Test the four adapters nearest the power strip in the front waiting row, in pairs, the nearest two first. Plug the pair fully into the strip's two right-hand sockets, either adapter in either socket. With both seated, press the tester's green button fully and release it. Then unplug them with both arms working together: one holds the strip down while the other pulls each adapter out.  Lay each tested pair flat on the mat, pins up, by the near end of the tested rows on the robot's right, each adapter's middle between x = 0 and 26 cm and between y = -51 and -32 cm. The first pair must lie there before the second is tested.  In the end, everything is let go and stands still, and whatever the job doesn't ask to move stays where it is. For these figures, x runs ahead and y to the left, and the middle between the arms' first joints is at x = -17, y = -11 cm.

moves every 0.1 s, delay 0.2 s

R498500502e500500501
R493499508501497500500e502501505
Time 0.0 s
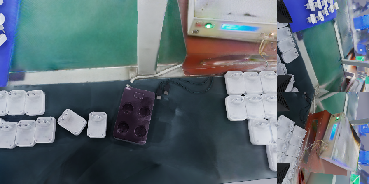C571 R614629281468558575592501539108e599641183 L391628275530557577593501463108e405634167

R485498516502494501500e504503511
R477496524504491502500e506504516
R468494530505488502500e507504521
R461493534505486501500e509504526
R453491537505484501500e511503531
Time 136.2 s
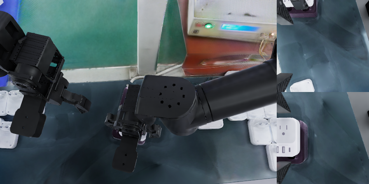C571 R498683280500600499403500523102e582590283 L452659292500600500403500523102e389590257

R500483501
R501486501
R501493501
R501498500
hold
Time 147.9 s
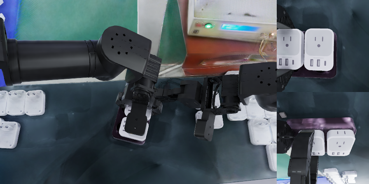C571 R510682308425563518438423515000e619595259 L503685297500600500403500523082e433588281

R502504500 L500492499e496503499
R502504500 L500486499e494502499
R503504500 L502484499
R503503500 L502484500
R503503500 L501483501
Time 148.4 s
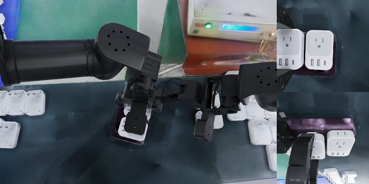C571 R510682308425563517438423515000e619595259 L502682297500600499403500523082e432588281

R504502500 L500482502
R504502500 L500485502
R506497499 L501488501501500497490
R508492498 L503489499500499494490
R508488497501500501500 L503490499499498489490e477505495
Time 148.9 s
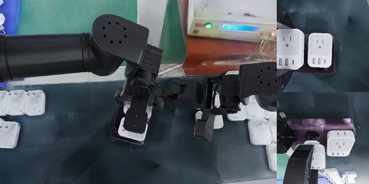C571 R510682308425564517438423515000e619595259 L502676296500600499403500523082e430585281

R506485497501499503500 L504491499498498486490e472507493
R508486497501498505500 L503494497498498486490
R508486497502498506500 L504493497498499486490
R511489497502498506540 L504493496498499486490
R510489496501498507540 L503493497498498486490
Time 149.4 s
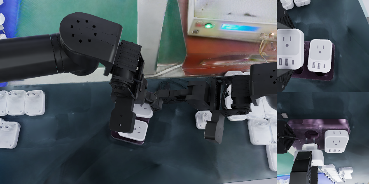C571 R514678306423561516440421514000e622593255 L504672296519598499404519520082e419587278

R511490497501498507540 L503494496498498486490
R510490495501498506521 L503494497498498486490
R510491495501498506509 L503494496498499486490
R510490495502498507500 L503493496498498486490
R511491496502498506500 L503493496498498486490
